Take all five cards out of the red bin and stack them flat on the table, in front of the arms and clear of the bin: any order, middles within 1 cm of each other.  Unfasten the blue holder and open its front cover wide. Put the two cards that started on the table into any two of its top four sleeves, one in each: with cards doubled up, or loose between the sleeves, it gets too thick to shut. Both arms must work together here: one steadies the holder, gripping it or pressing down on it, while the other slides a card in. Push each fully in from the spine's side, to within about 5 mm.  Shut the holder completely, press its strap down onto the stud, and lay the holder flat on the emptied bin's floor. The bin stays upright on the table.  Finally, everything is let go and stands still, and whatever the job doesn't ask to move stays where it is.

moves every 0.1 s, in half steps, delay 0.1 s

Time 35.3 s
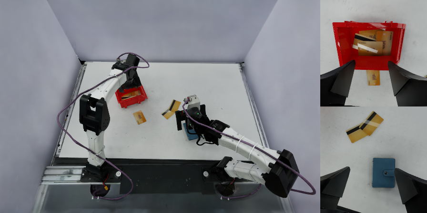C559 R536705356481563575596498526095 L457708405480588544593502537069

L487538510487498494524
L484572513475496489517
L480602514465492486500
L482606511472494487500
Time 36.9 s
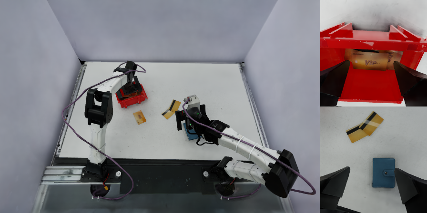C559 R536705356481563575596498526095 L455730407486595529591501540093

hold
L499496502
L497496500
L497498500
L497498500
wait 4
L500496500
L500496503
L499496502
L500496503
L502496501
L502496501
L500496503
L499508502
L502518501
L500526497
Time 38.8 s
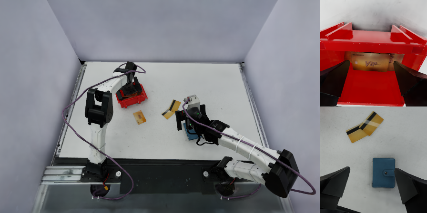C559 R536705356481563575596498526095 L454731406486595528591501541093

L498532490
L498524490
L500512497
L498510496
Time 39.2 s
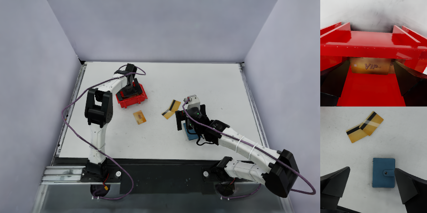C559 R536705356481563575596498526095 L454734406487595529591501541092

L498510496
L498510496
L498510496
L498510496499500502494
L498510496499500502494
L500510494499500502490
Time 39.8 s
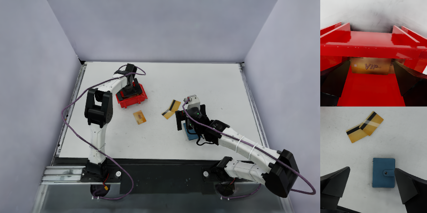C559 R536705356481563575596498526095 L454734406487595529591500541090

L498510493497500503494
L497510492497500503492
L497510492497500503493
L498494496497500503493
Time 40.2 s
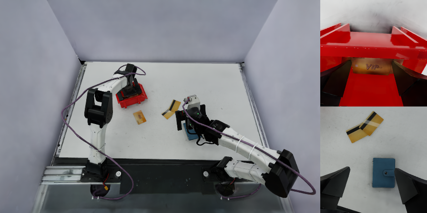C559 R536705356481563575596498526095 L454734406487594530591500541085

L499478502
L499442504
L501408508496500502504
L500380516500500503490
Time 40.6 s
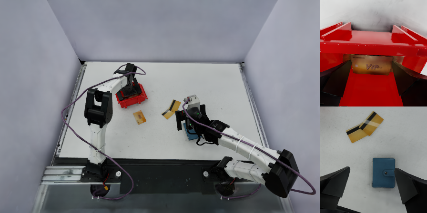C559 R536705356481563575596498526095 L454731406487595529591500541085

L498374512
L494384498498500506504
L492392491495500509500
L507432458492530509500
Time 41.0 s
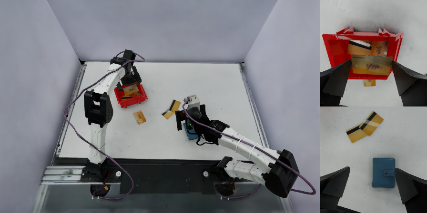C559 R536705356481563575596498526095 L456711412488593535591496540085

L521464432489558509500
L538492403488584511500
L558476407497600503500
L575454422510610495500
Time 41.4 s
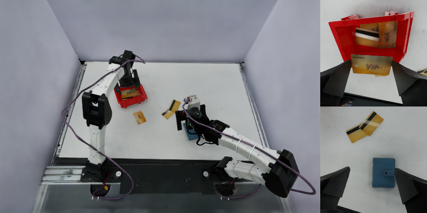C559 R536705356481563575596498526095 L455710401490596527598504522085

L578448433513612490500
L574464432511612491500
L571480429509612492500
L567508428505614494500
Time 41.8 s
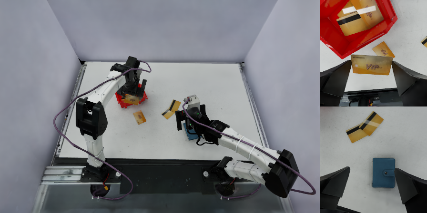C559 R536705356481563575596498526095 L464707389506596528596502473085

L566522432506614492500
L556538450508614491500
L548550465508614491500
L541558485509598489500
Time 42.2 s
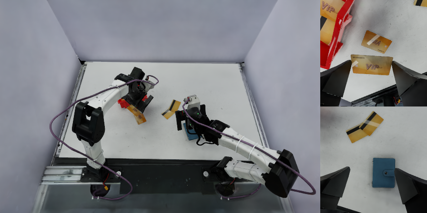C559 R536705356481563575596498526095 L470715377518597518572499431085

L538562496510584488500
L536560504510558488500
L533562507509540489500
L532550509505524491500
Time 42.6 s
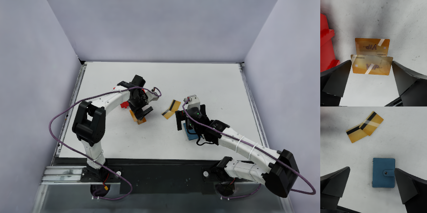C559 R536705356481563575596498526095 L472725374525596512546499411085

L529542509505518491500
L529524509504514493500
L527512505502512491490
L527504502501512493504
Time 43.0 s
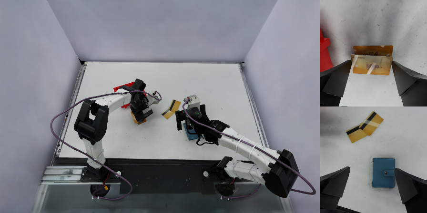C559 R536705356481563575596498526095 L472731375526596512542500409085

L525502498500512494500
L522502495498512493500
L522502495497510495500
L520502496498508496500
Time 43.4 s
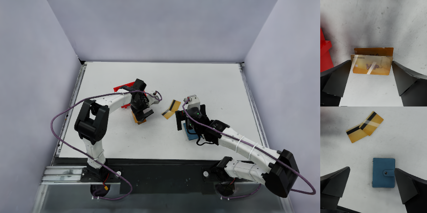C559 R536705356481563575596498526095 L474731376528595513540501408085

L514500499498506496500
L509494502
L505492507
L501492508
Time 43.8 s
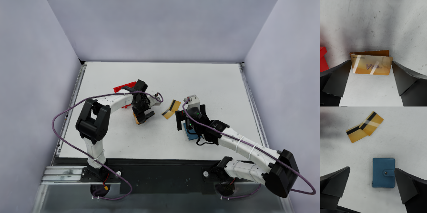C559 R536705356481563575596498526095 L476732374529595510537498407085

L501492508
L499492507
L500494506
hold
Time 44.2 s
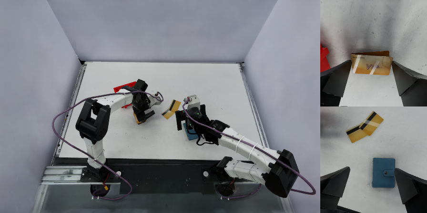C559 R536705356481563575596498526095 L476732375530595510536499407085

hold
hold
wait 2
L498502496499500502490
L496506499500492500504
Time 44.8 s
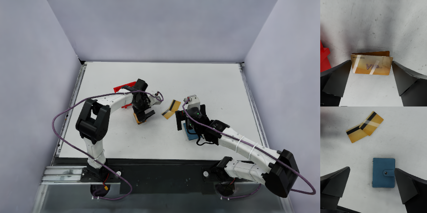C559 R536705356481563575596498526095 L476731375530595511536499407085

L495512503502486501500
L490516505502480501500
L489522507502476501500
L487522502500480503500
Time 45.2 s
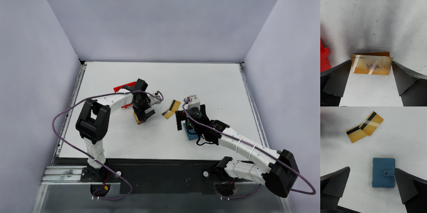C559 R536705356481563575596498526095 L477731376531594512539499408085

L484522500499484504500
L483522496499488504500
L483520496499490504500
L483520496499490504514
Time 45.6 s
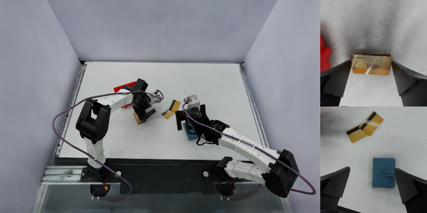C559 R536705356481563575596498526095 L477731377531594513543499410085

L483520496499492504509
L485516495499492504508
L490508499500494503500
L495484503
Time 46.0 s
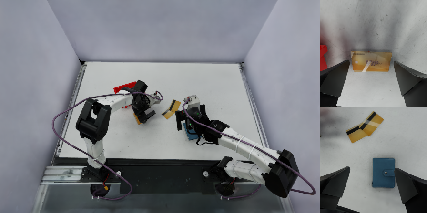C559 R536705356481563575596498526095 L475734376529595513545499411093

L497462503
L497428503501484498500
L499394504504468495500
L502362513509440492500
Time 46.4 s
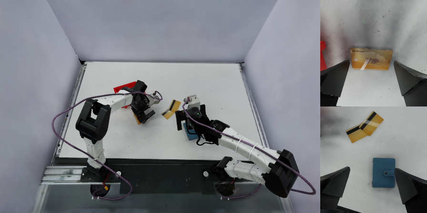C559 R536705356481563575596498526095 L474733375527596513550498413094

L500342516513420490500
L489348528515406489476
L478364539513398490476
L462408560511394493482
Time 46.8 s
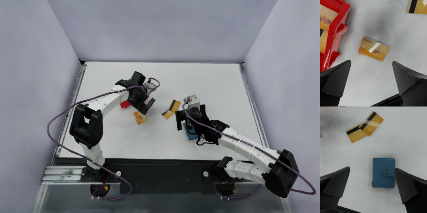C559 R536705356481563575596498526095 L474715379523593528577500436079

L448440579510390495500
L441472591510390498500
L440498598510390501500
L447506587509400502500
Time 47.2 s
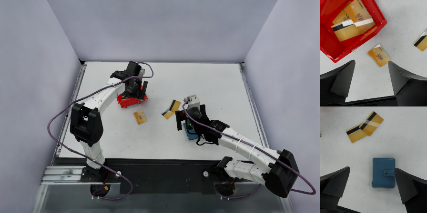C559 R536705356481563575596498526095 L467707391508591541598500482070

L453498580513410503500
L461486564513428503500
L467480551513442503500
L477478530510462503500
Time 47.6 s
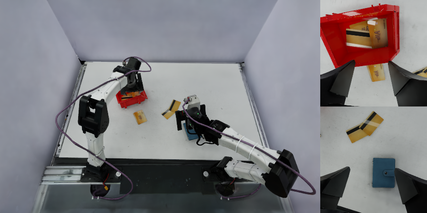C559 R536705356481563575596498526095 L461711402489590543597501523070

L484478515506478505500
L489478507505488504500
L492476506505494504500
L493478505505496504500
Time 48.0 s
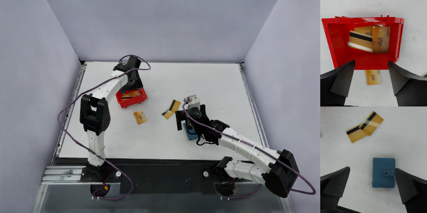C559 R536705356481563575596498526095 L459711404484589543594500535070

L493478505503498505500
L495480506
L496486505
hold
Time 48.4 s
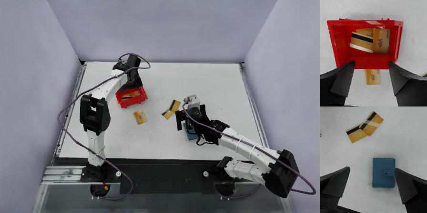C559 R536705356481563575596498526095 L459708405482588544593501536070

L498506496
L501506496
L501504498
L501504498
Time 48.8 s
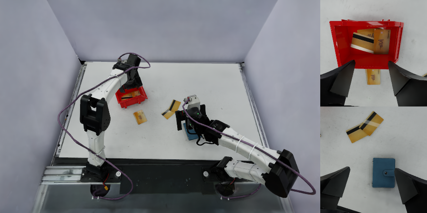C559 R536705356481563575596498526095 L458708405481588544593502537070

L501504498
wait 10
L498514509496500499512
L494524519491500498512
L493546530485500495509
L490558539482500493500
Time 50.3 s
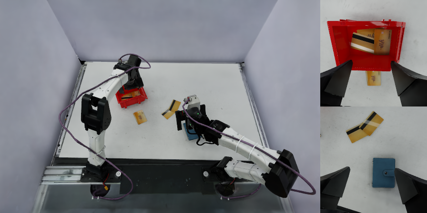C559 R536705356481563575596498526095 L458711405480589541593504537081

L491562529482500490500
L496564517483502489500
L503556505489502491500
L508546506497504492500
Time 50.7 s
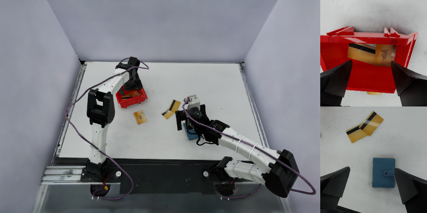C559 R536705356481563575596498526095 L456724409481593532592506537081

L509536508502502491500
L506536505502502494500
L506534505502502494500
L506532508502502494500
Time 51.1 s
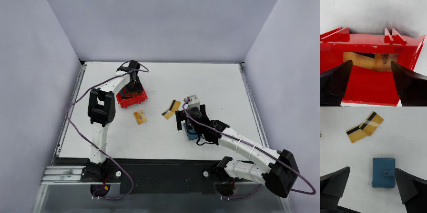C559 R536705356481563575596498526095 L456730409482593531593506537081

L505532504502502494500
L503532497
L504524495
L503516497
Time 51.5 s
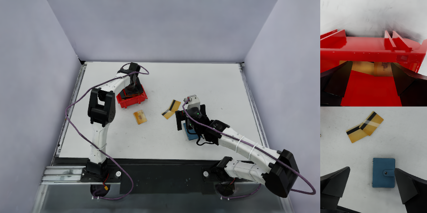C559 R536705356481563575596498526095 L456733409483593532593505537081

L502514494
L499514492
L499514492
L499514492
L499514492
L499514492
L501514490495500496487
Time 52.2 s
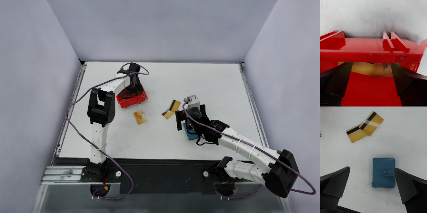C559 R536705356481563575596498526095 L456734410483593534593504537081

L502514491495500496487
L501514490494500498481
L495514488493500502490
L493512486493500502484
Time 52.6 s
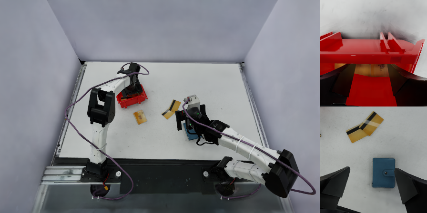C559 R536705356481563575596498526095 L457734411485593535593501536063

L493512486493500502490
L493512486493500502484
L493512484493500502490
L493512484493500502493
